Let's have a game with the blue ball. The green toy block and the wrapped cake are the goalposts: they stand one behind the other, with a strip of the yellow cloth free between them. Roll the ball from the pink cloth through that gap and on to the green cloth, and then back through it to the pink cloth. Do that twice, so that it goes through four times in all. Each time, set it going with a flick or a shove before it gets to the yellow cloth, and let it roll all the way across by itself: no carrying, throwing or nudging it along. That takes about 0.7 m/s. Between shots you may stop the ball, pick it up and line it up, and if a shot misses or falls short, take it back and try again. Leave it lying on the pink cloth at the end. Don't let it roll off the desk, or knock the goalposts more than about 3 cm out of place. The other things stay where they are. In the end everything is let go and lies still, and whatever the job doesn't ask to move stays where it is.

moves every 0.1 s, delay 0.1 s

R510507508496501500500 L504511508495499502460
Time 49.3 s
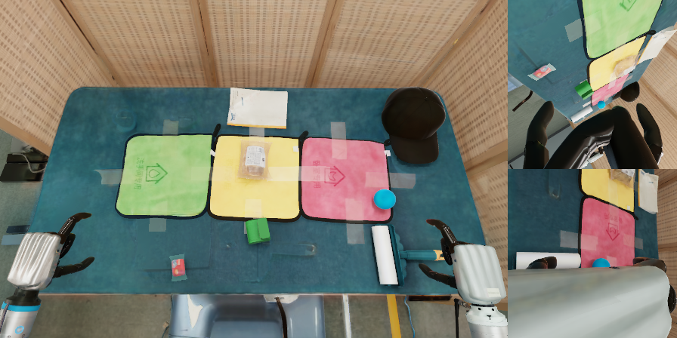C567 R600654271452573549502445584096e619590195 L412658273571561534504448585095e380593200

R520515517491503499500 L508522517489498504460
R522515519491503498500 L509522518488499503460
R520515520492503499500 L509522518489499502460
R522518521491503499500 L509524520488498504465
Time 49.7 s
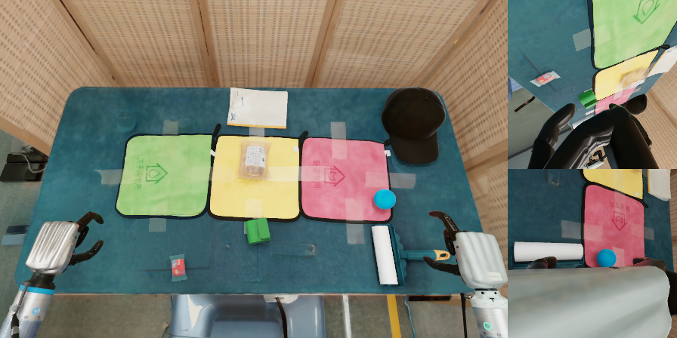C567 R607660276454578542504454589096e619588199 L414666279567569527504461592029e380591206

R519515519491502499500 L510521518489498503486
R518516519491502499500 L511522517488498502500
R519518521491503499500 L511525519487498503500
R518517520491503499500 L513522518489499502500
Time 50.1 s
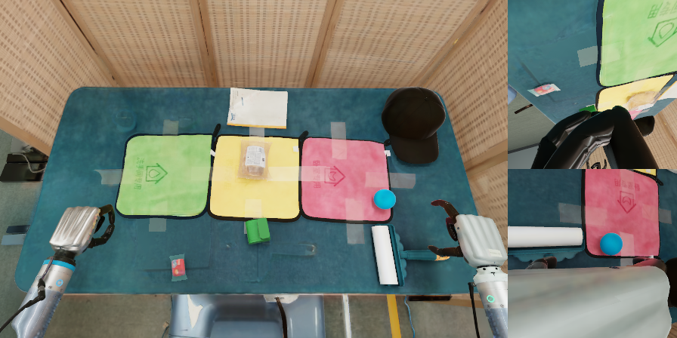C567 R616668284457584533507467594096e618586206 L417677286562577516503478597000e383591215

R515518521491503499500 L512523517489499502500
R515521522490503499500 L511526518487498503500
R513520520491503500500 L512522518489498503500
R510522520491502499500 L513522518489498503500
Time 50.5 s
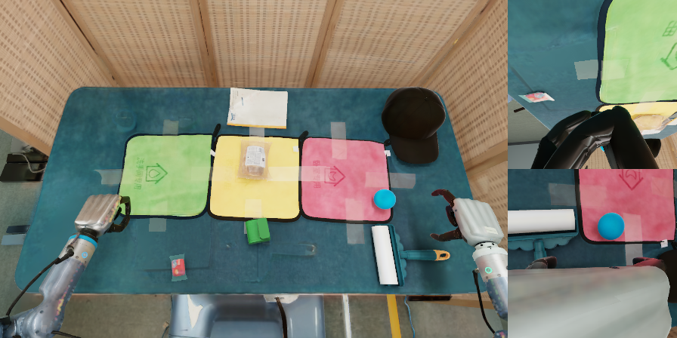C567 R623675293459588523511479597096e616586213 L421687293558581503501495600000e388591227

R508524520491502500500 L512524517488498503500
R505523519492502500500 L512521516489499502500
R503515510495502499500 L508513509493499501500
R498513508495502500500 L507511506495499502500
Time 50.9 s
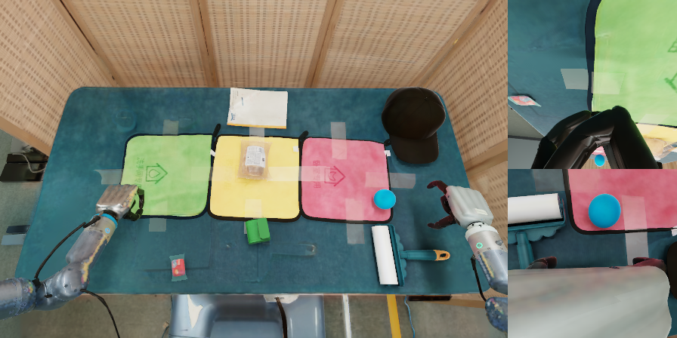C567 R627684301461591515514490598096e614589220 L425695300555583492499510599000e396591239

R498513508495502500500 L506513506494499502500
R496512509496501500500 L507511507494500501500
R497511507496501500500 L505509506496500501500
R497509505497500500500 L505508505497499501500
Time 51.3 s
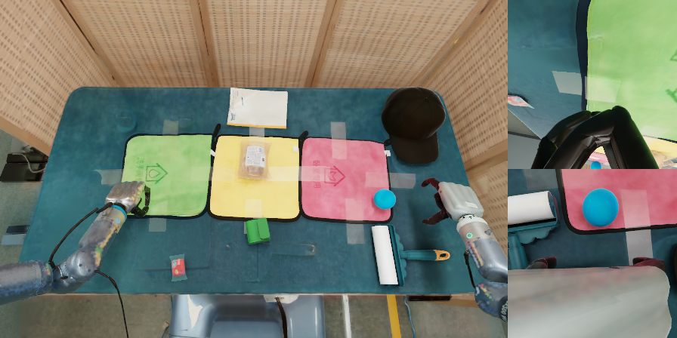C567 R626688304462592510517496599096e612591224 L427700303553584486498518598000e402591245

R498508504498500500500 L504507503497499501500
R499508503497501500500 L504506504497500501500
R498507504 L503506503497500501500
R498506504498500500500 L504505503497500501500
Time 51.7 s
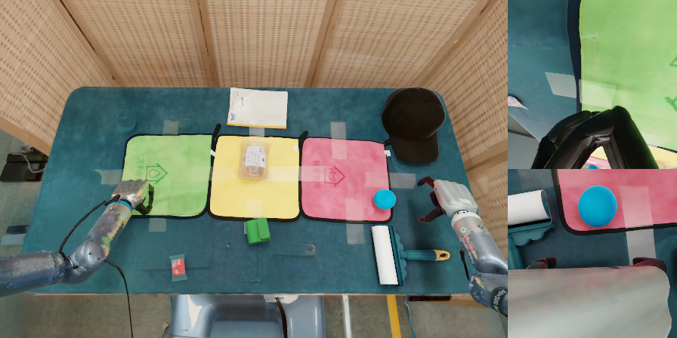C567 R626691306462592507517499598096e611593227 L428702304552584483496522598000e406592248

R498505502 L503504502
R498503501 L502502502
R499502500
hold
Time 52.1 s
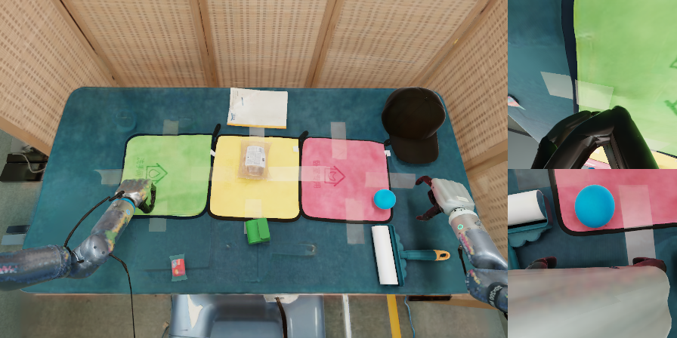C567 R625692307462592506518501598096e610594228 L429704305551584482496524597000e408592249

hold
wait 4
R488505502499501500490
R477509504499501500490
R469510506500501503495
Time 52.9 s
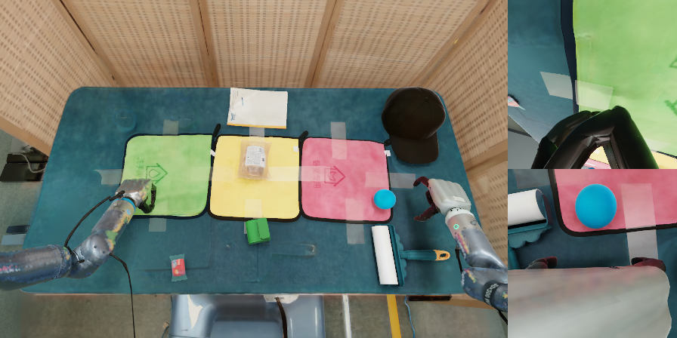C567 R623694307464593505517502598091e609594229 L429704305551584481496524597000e408592249

R474508507
R482505505
R486504503
R488504503
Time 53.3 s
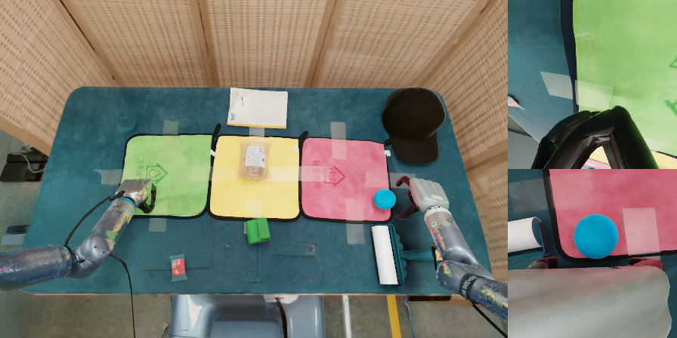C567 R613698309462592505518502598089e607596232 L429704305551584481496524597000e408592249

R487504503
R489504502
R493502501
R494502501
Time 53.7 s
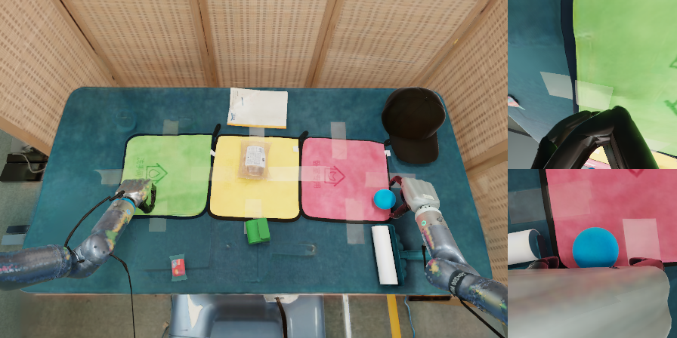C567 R609699309462592505518502598089e606597234 L429704305551584481496524597000e408592249

R495502502
R493502501
R495501501
R496501501
